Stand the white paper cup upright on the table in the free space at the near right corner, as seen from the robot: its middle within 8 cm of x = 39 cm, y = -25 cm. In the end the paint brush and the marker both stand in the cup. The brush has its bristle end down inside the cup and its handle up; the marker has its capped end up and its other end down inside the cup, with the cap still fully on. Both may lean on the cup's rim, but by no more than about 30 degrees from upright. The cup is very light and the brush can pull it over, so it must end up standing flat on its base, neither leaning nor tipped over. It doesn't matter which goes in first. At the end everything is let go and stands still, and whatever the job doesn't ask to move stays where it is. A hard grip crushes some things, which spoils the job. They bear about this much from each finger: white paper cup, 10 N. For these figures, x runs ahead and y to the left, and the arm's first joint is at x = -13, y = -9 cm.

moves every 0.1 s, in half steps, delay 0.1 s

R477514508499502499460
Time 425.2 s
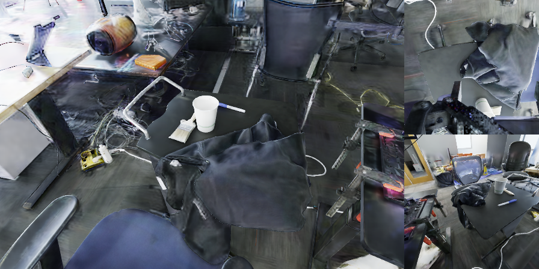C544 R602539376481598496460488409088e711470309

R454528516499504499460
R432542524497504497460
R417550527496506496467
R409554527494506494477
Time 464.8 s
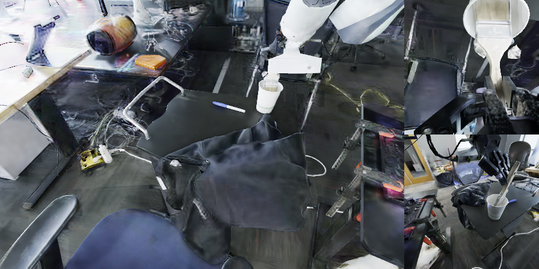C544 R563590430506574566400502508018e622459339

R490538510
R490538510
R490534510
R490528510
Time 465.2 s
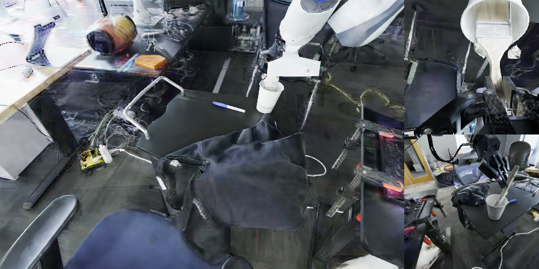C544 R563593431506574567400502508018e620460339

R489524508
R490522507499502504490
R490520507499502504490
R493520507497504506490
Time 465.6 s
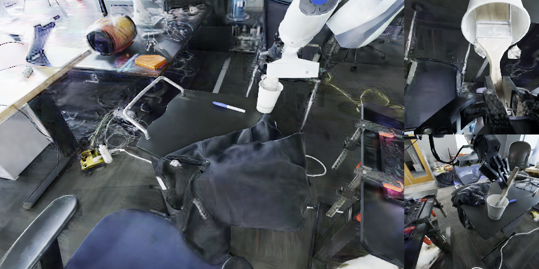C544 R562593431506574567400502507018e618461338

R493518507
R494514506
R496508501
hold
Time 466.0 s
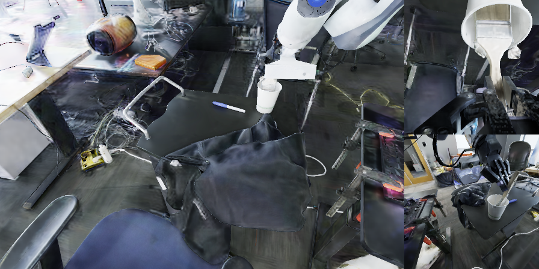C544 R562596432506575566400500509018e616463339

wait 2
R501496499
R501496499
R501496499
R501496499
R501496499
R503498497
R503498497
R503498497
R503498497
R503498497
R504498499
R504498499
R504500499
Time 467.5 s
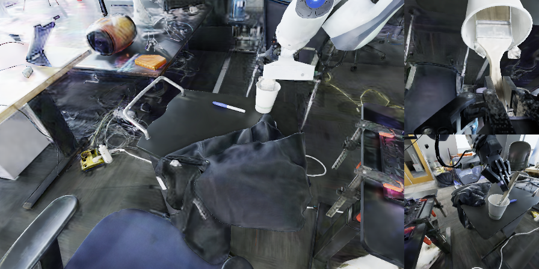C544 R561596432505575566400499509018e616463339

R504500499
R504500499
R504500499
hold
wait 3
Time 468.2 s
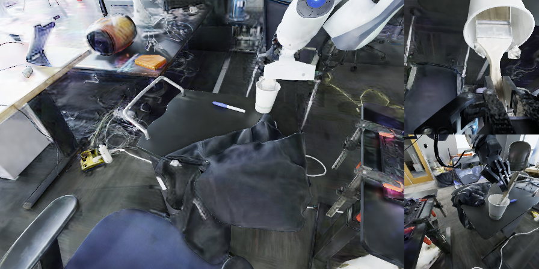C544 R562596432505575566400499509018e616463340

hold
R500500500501500499525
R500500500501500499525
R500500500501500499525
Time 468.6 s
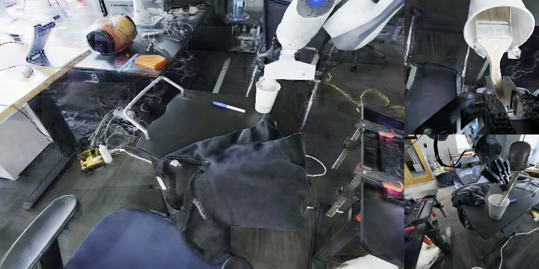C544 R562596432505575566400499509027e616463339

R500500500501500499515
R500500500501500499506
hold
hold
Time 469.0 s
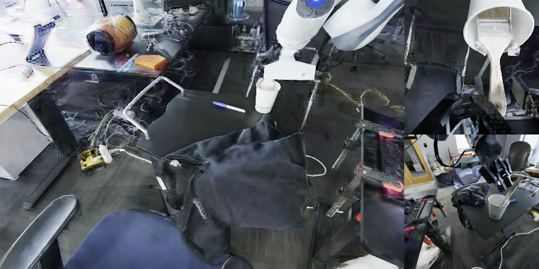C544 R562596432506575566400500509042e616463339

hold
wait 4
R496494476496494499500
R492488449490488496500
R480484425480478491500
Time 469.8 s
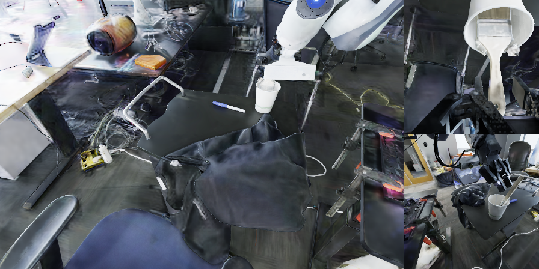C544 R561596431506575566400501508042e617462339

R471480412473470487500
R456486440469466485500
R448494472468464484500
R441504505466462482500
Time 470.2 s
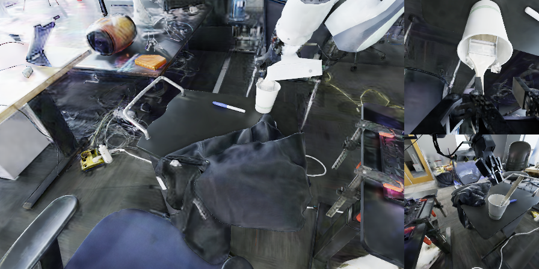C544 R556594419503584555401509491042e622459340

R432510524466460485500
R422514534468458487500
R417520538471458487500
R414526541472460485500
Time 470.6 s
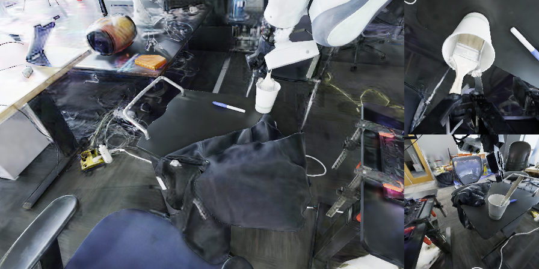C544 R549594420501592540405514472042e621460345

R414532538472460482500
R412536538471462481500
R412538538469462482500
R413548539469462482500
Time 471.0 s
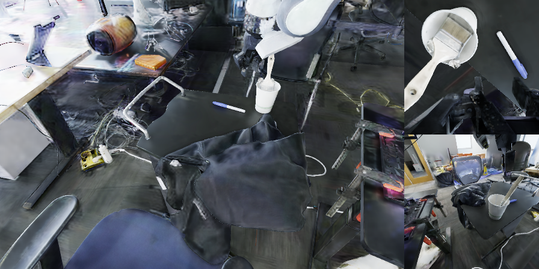C544 R538596424503597524416515448042e616466353

R417556541469462482500
R420574541469464482500
R421586540466464482500
R424598540468466484500
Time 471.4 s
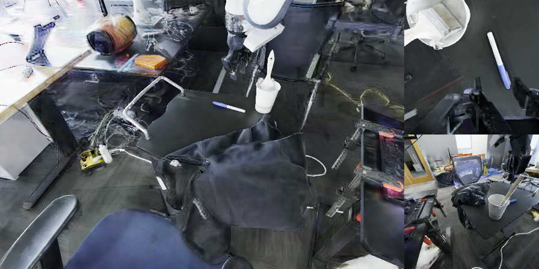C544 R530601426509599511428514432042e609475361

R429602538469468485500
R441586537476478490500
R447576534479482493500
R451566533482484493500
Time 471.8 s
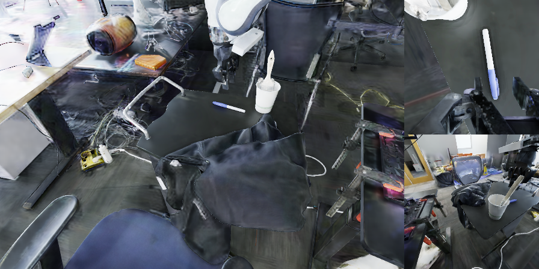C544 R523614428518598498443509418042e600492370

R456558532483486494500
R460552530485488495500
R467546529487494498500
R473542529492496500500
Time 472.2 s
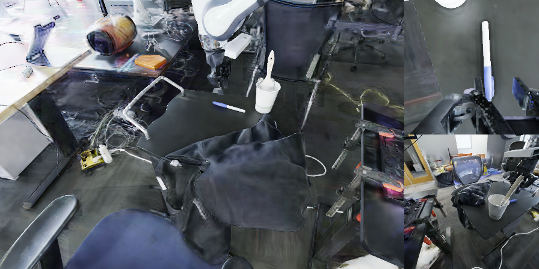C544 R519619429523597493452505413042e596504374

R477536528492498500500
R478534526492498500500
R480532525492498500500
R481534527493500501500
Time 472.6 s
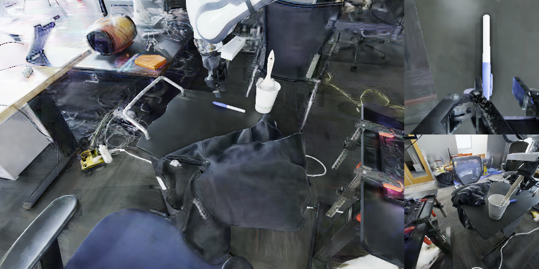C544 R517622429525596490456502410042e594512376

R483534525494502500500
R485528525
R488524525
R492520524499506504500
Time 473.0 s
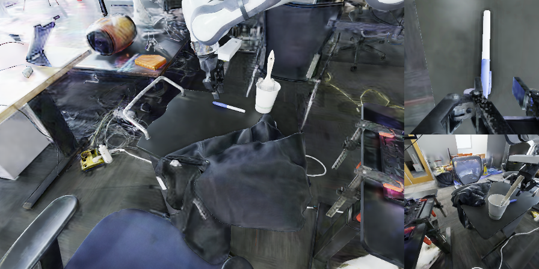C544 R516624430527596488458501409042e593519376

R495516524499506504500
R498514521500506503500
R500512520500508503500
R498512518500506503500
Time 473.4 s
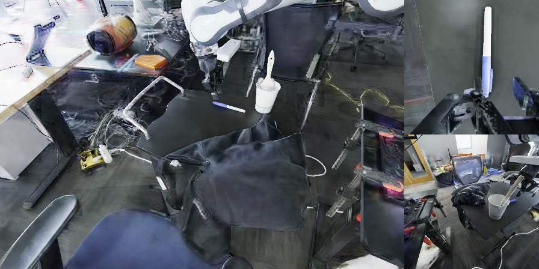C544 R515625431527596488458500409042e593522377

R497506514501506504500
R494500508
R494496503
R493496501
